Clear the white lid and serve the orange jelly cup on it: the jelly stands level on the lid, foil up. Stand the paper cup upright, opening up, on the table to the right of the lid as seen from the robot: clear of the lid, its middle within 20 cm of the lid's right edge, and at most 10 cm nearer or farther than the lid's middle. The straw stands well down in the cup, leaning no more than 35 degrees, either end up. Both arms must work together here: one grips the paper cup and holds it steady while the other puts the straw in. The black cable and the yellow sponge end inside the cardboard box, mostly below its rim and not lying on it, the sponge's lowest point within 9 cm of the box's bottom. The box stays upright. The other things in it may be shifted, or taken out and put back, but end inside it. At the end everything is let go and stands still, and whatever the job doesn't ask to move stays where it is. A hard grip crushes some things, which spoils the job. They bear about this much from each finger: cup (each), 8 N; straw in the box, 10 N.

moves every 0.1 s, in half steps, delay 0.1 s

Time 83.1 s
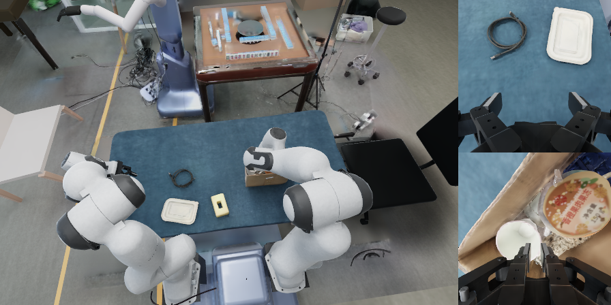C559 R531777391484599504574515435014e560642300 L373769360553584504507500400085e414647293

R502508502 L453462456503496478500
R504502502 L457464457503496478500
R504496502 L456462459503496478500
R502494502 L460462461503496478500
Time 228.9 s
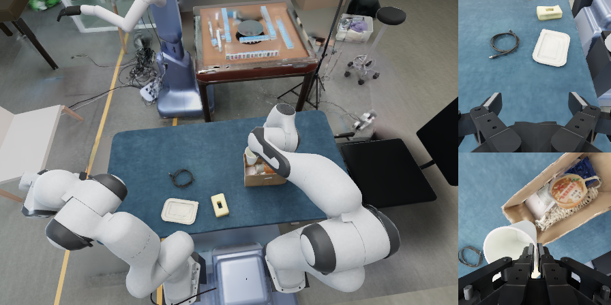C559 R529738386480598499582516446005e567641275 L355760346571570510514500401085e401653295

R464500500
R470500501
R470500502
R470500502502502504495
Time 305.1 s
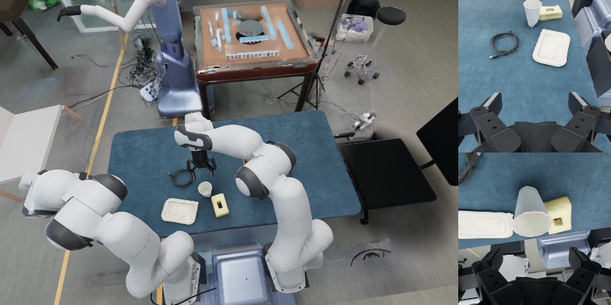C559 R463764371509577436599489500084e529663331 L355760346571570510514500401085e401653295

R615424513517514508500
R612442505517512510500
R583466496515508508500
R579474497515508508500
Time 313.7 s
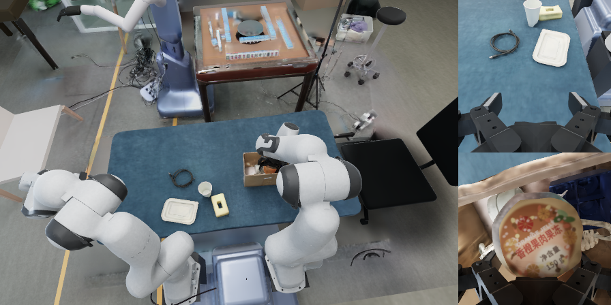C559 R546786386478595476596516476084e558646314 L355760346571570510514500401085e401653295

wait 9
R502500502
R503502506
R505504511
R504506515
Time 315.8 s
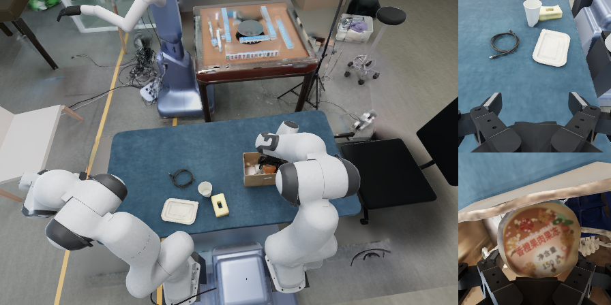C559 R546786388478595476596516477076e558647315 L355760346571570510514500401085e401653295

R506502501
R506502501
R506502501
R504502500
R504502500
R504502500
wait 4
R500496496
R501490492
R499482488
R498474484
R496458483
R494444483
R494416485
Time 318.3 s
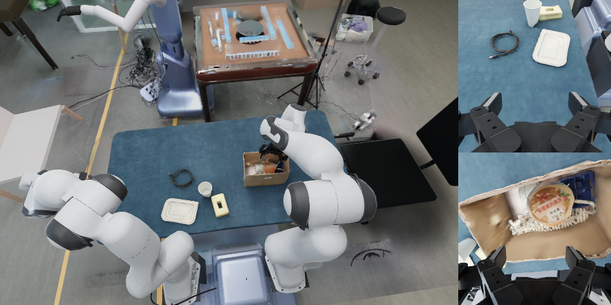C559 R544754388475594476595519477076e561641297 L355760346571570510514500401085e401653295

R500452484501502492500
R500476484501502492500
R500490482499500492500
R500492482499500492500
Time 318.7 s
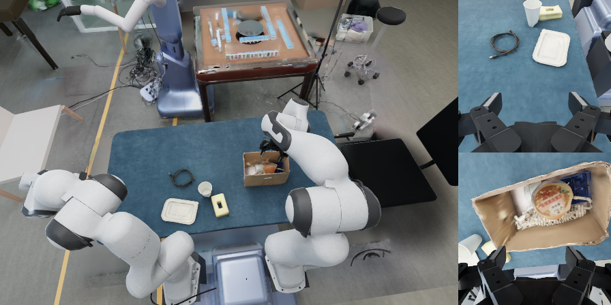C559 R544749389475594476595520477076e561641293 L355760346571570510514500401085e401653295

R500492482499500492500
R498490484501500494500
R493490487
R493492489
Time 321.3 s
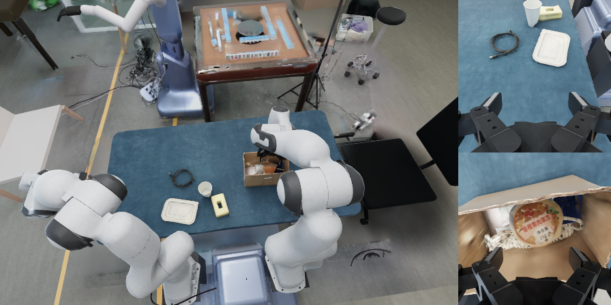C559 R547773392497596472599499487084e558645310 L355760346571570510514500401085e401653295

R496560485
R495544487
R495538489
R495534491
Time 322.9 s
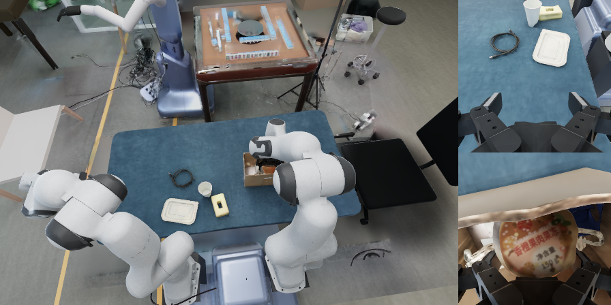C559 R547787388499596472599498488084e556647317 L355760346571570510514500401085e401653295

R494506499
R494506499
R494506499
R494504497
R496504500
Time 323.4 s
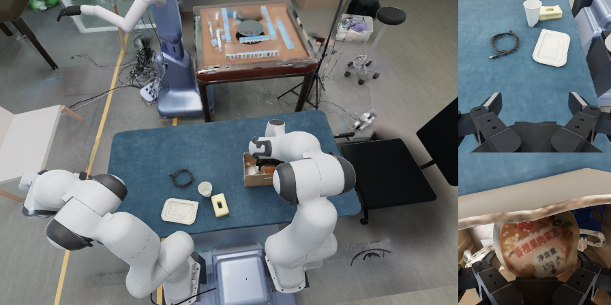C559 R547788388499596472599498488084e556647317 L355760346571570510514500401085e401653295

R496502500
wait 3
R498500504
R499502508
R499502510
R499504512
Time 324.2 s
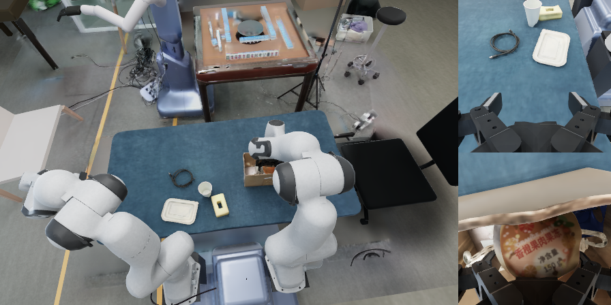C559 R547788388499596472599498487084e556648317 L355760346571570510514500401085e401653295

R498504514
R500504518
R500504516
R500502514
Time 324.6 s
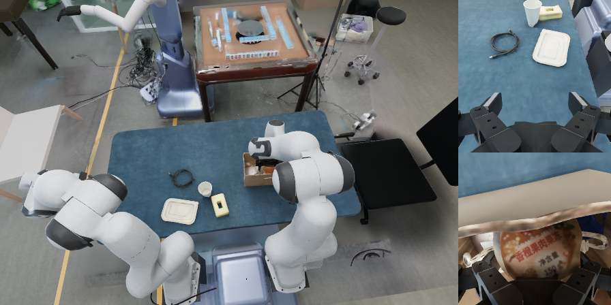C559 R547789389499596472599497487084e556648318 L355760346571570510514500401085e401653295

R499502512
R499500510
R499500510
R499500508
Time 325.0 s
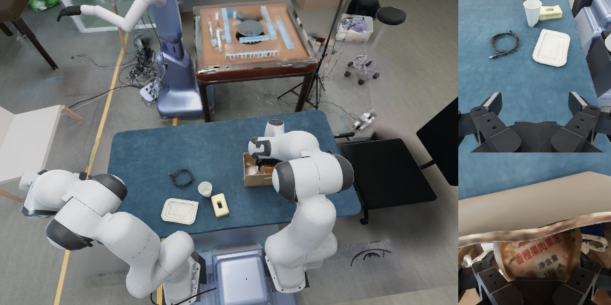C559 R547789389499596472599498487084e556648319 L355760346571570510514500401085e401653295

R501500506
hold
hold
R502498496
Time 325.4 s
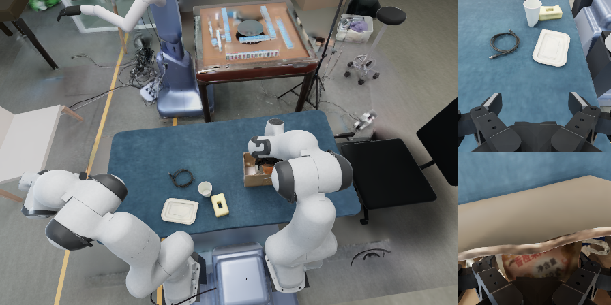C559 R546789391498596473599498487084e556649320 L355760346571570510514500401085e401653295

R502498496
R502496496
R502496496
R502496496
R502496496
R502498496
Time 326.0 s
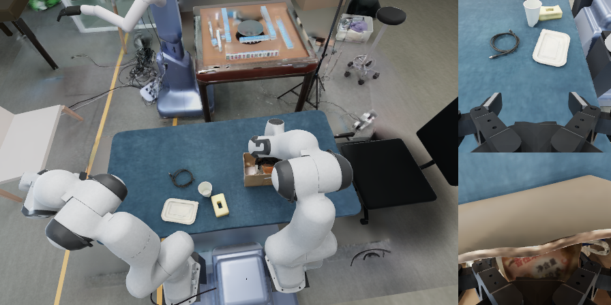C559 R546789390498596472599498487084e556649320 L355760346571570510514500401085e401653295

R502498498500500502492
R502498498500500502492
R502498498500500500493
hold
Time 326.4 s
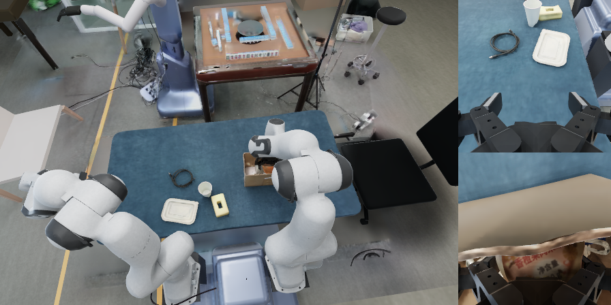C559 R547789390498596471599498487076e556649320 L355760346571570510514500401085e401653295

hold
hold
hold
hold
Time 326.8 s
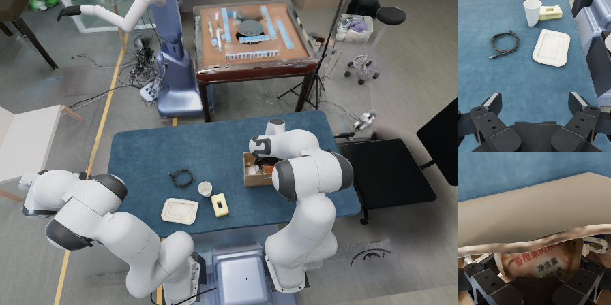C559 R547789390498596471599498487077e556649320 L355760346571570510514500401085e401653295

hold
hold
hold
hold
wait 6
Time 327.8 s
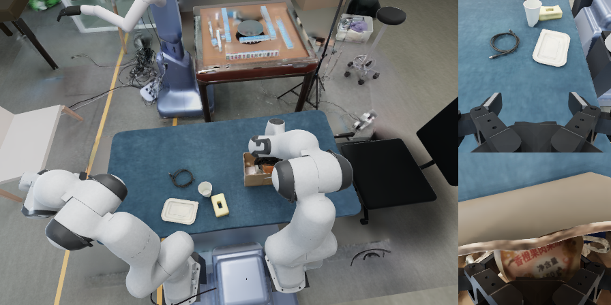C559 R546789390498596472599499487077e556649319 L355760346571570510514500401085e401653295

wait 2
R502498496
R503494494
R501492490
R501490488
R502488486
R502488482
R502484482
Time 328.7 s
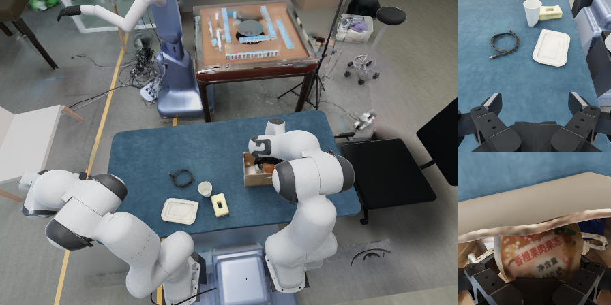C559 R546787390497596473599499487077e556648318 L355760346571570510514500401085e401653295

R502482480
R502480480
R504480480
R504484480
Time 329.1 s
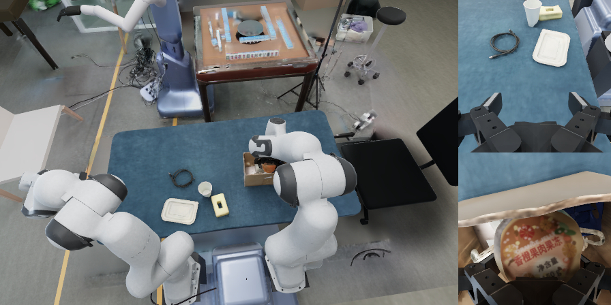C559 R546784390497597475599499487077e556647315 L355760346571570510514500401085e401653295

R504490480494500499500
R504496480494500499500
R504498482492500499500
R504500482492500499500
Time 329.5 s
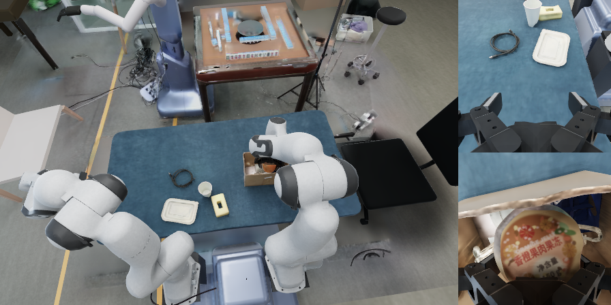C559 R546783389497597475599500487077e557646314 L355760346571570510514500401085e401653295

R504500484492500499500
R505500489
R505500495
R504498498
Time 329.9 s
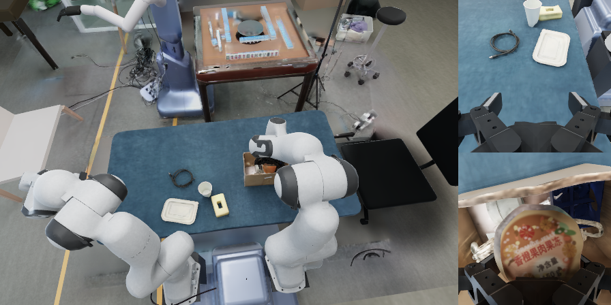C559 R546783387497596472599499487077e557646314 L355760346571570510514500401085e401653295

R504498500
R504498502
R504498504
R504498504
R502498504
R502500502
hold
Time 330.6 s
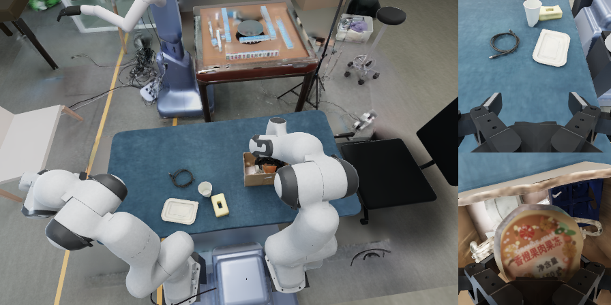C559 R546783387497596472599499486077e557646314 L355760346571570510514500401085e401653295

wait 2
R500492498
R500482498
R498470496
R498462496
R498450496
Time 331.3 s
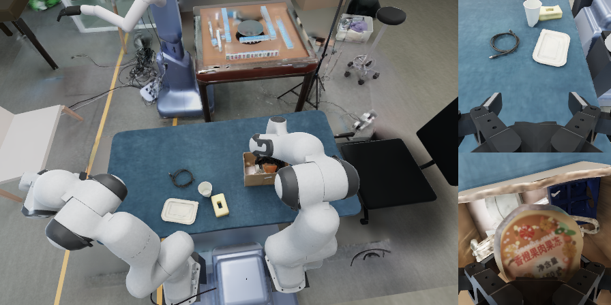C559 R547780387497596471599499487077e557645312 L355760346571570510514500401085e401653295

R499442494
R498430496
R498420496
R498414498
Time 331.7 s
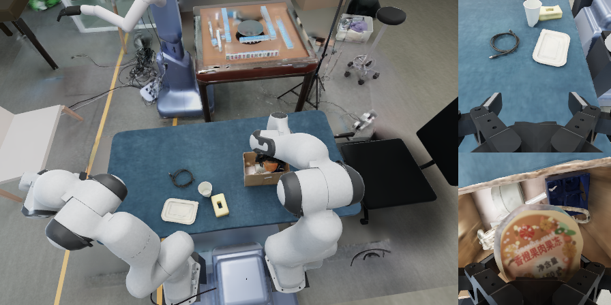C559 R547771386498596471599498487077e558643306 L355760346571570510514500401085e401653295

R496410498
R496412500
R496412500
R496420500
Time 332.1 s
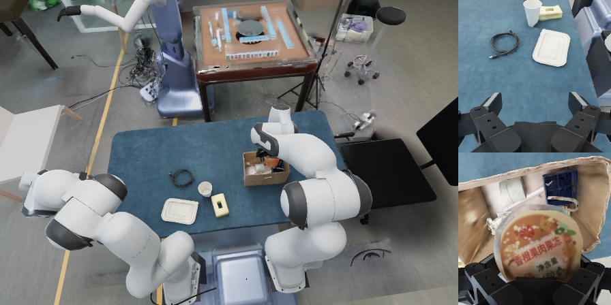C559 R547757386498596471599498486077e559641298 L355760346571570510514500401085e401653295

R496428500
R496454502
R496478502
R496498502
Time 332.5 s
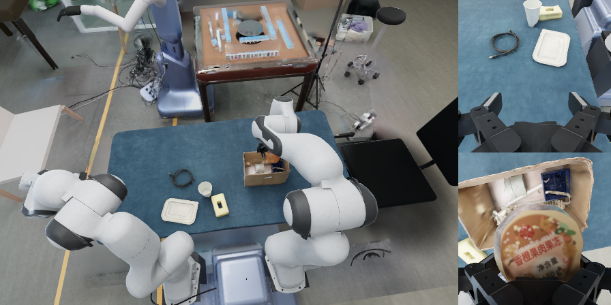C559 R547747386498596472599498486077e560641294 L355760346571570510514500401085e401653295

R496506502
R496508502
R496508502
R496508502
R496508502
R496506502
R496504502
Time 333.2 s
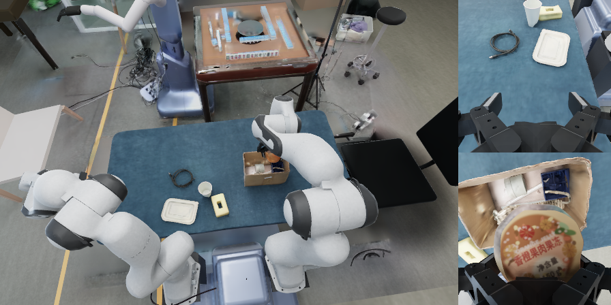C559 R547748386498596471599498486077e560641294 L355760346571570510514500401085e401653295

R496502502
R496500504
R498500504
R498500504
R498500504
R498500504
hold
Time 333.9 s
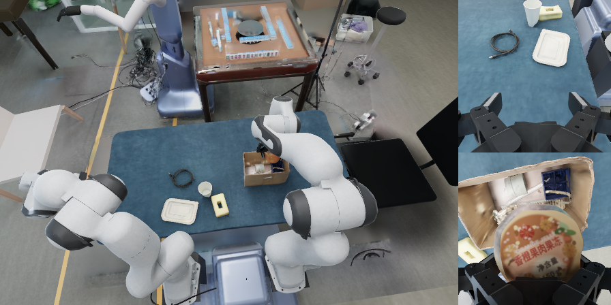C559 R546748386498596471599498487077e560641294 L355760346571570510514500401085e401653295

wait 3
R489500495502502498500
R477500491504506496500
R458500483507512495500
R443498473507518491500
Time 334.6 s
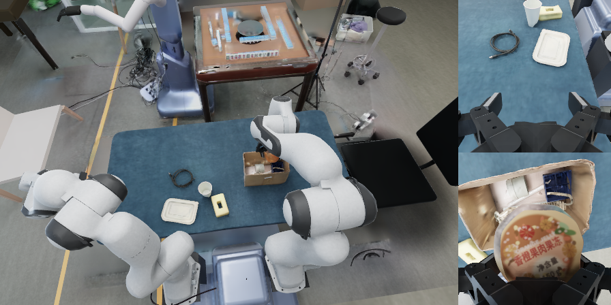C559 R544749387499596473599497485077e559641293 L355760346571570510514500401085e401653295

R426496461509524489500
R415494454514526487500
R434492458511522491500
R435490456513522491500
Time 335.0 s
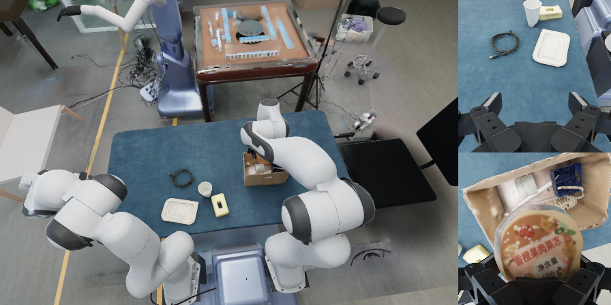C559 R532749383502597477597492476077e558640291 L355760346571570510514500401085e401653295

R435490456513526491500
R448492464511522493500
R438494461511524491500
R430494458513526491500
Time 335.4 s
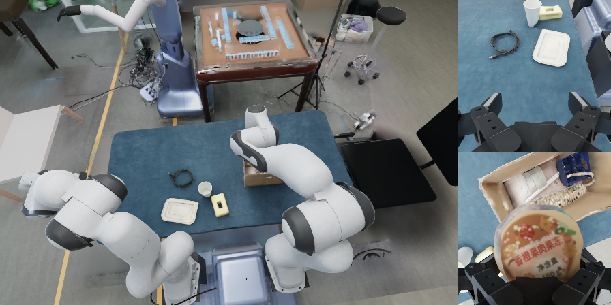C559 R523749379505598481593489466077e557640287 L355760346571570510514500401085e401653295

R444494465511522493500
R438494461511524491500
R434494460513526489500
R448494466511522491500
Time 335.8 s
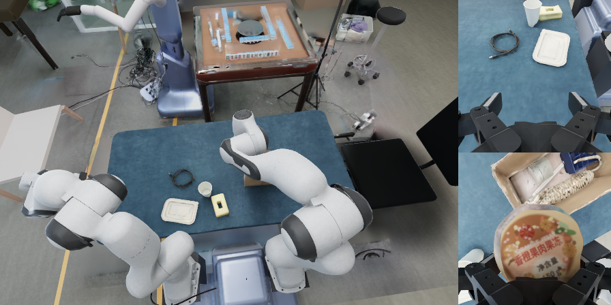C559 R512749375508599485588486455077e556640284 L355760346571570510514500401085e401653295

R442494463511522489500
R438494463514524487500
R453494472511522489500
R445494471514522487500
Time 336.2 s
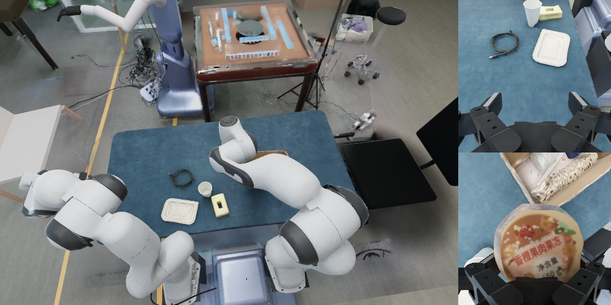C559 R501749370510599488583485446077e554640283 L355760346571570510514500401085e401653295

R440494475516526486500
R453494485514520487500
R446500484514522485500
R440506483514526484500
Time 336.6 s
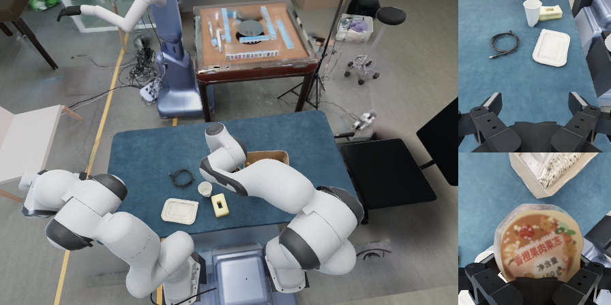C559 R492749365514599493576485436077e552640283 L355760346571570510514500401085e401653295

R431514484514530482500
R424520481514530480500
R424526481514532480500
R427528484514532480500
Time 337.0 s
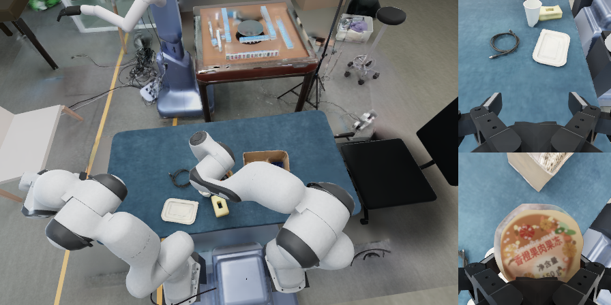C559 R481751360520598498564485425077e549641286 L355760346571570510514500401085e401653295

R431528484512534479500
R435528484512534479500
R435526484512534479500
R433526484513534477500
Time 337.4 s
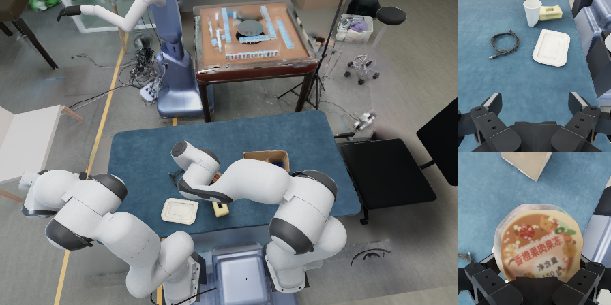C559 R471756356528596501550486414077e543643295 L355760346571570510514500401085e401653295

R431526484513532477500
R429526484515532478500
R429526486515532478500
R429526486515534478500
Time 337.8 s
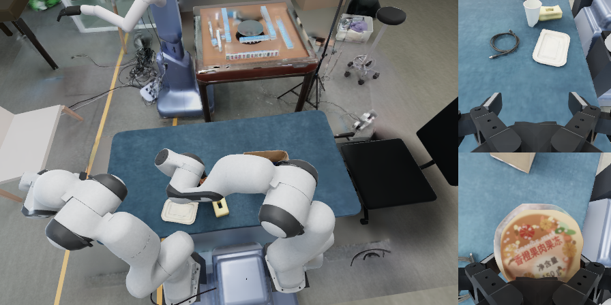C559 R461760352536593501534488407077e535647305 L355760346571570510514500401085e401653295

R429526486517534478500
R429526488517534478500
R431528490517534478500
R431528490517532478500
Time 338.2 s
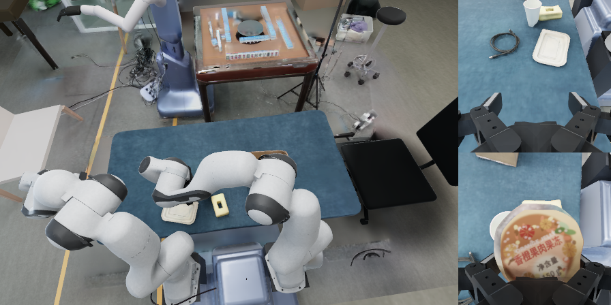C559 R450764347543590500517492402077e525655313 L355760346571570510514500401085e401653295

R430528492519532478500
R428528492519532476500
R428536492519532478500
R428544492519530478500
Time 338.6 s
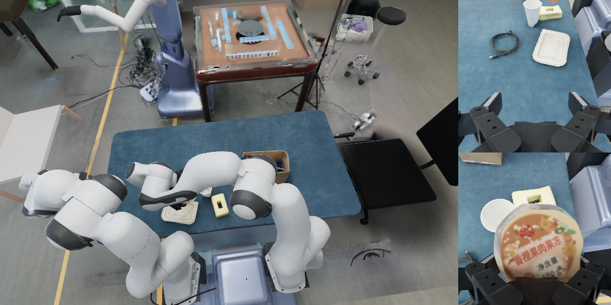C559 R440769343551586498501497400077e514665318 L355760346571570510514500401085e401653295

R436556495516524482500
R446566498514518484500
R459570503512512487500
R471564507509506491500
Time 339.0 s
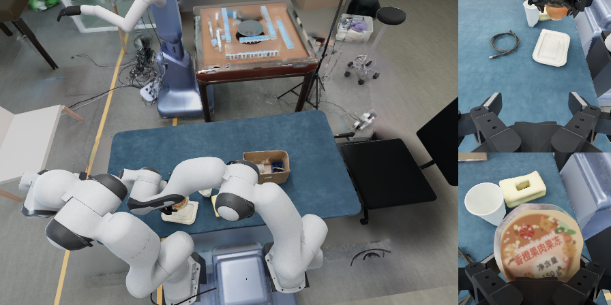C559 R431779340555583496491501400077e503677320 L355760346571570510514500401085e401653295

R483542510509504493500
R487532511509502493500
R487524511509502495500
R487522511511500495500
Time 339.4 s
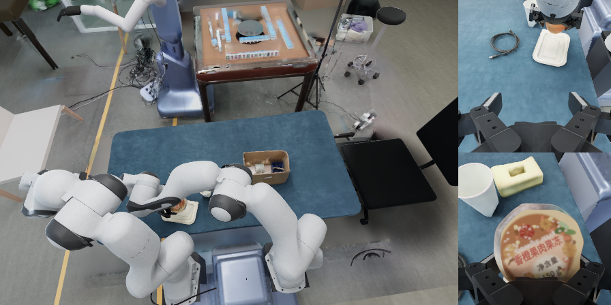C559 R429787339557582495489501401077e499684321 L355760346571570510514500401085e401653295

R487522511511500495500
R491514511510500497500
R491512509510500497500
R491512511508500497500
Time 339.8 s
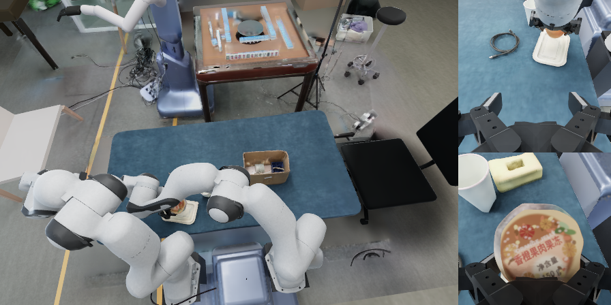C559 R428790339557582495489501401077e497687321 L355760346571570510514500401085e401653295

R491512511510500497500
R489516511510500497500
R489518511510498497500
R491514511510498499500
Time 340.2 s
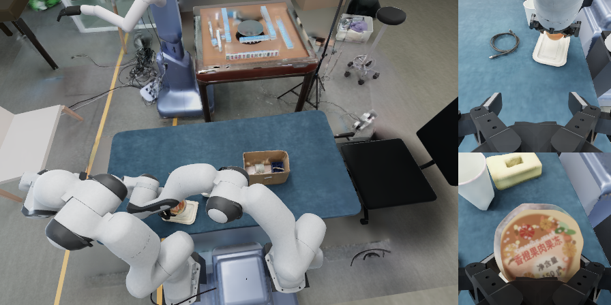C559 R428793339558582495489501401077e496688321 L355760346571570510514500401085e401653295

R491508511508498499500
R492502513508500499500
R494498513508500497500
R494496513510500497500
